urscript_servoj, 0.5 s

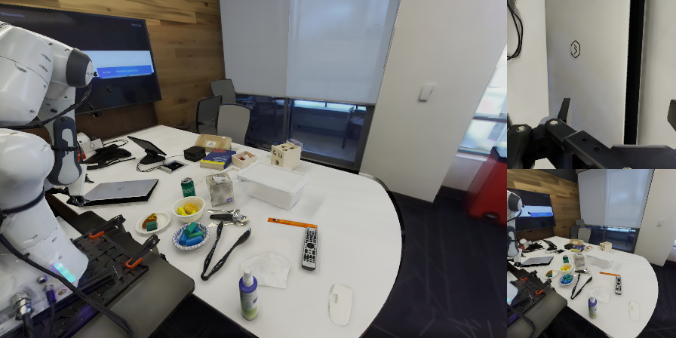R joints 29 47 35 -128 -130 127 46, 491 -281 117, 30 -63 -71, -44 57 -69, 88. Camera -636 33 678, 47 -75 -47, -85 -52 -3
servoj([0.5130, 0.8169, 0.6095, -2.2390, -2.2681, 2.2224, 0.8009])
rq_move(0)

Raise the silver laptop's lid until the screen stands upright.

servoj([0.5260, 0.8365, 0.6025, -2.2222, -2.3024, 2.2142, 0.8164])
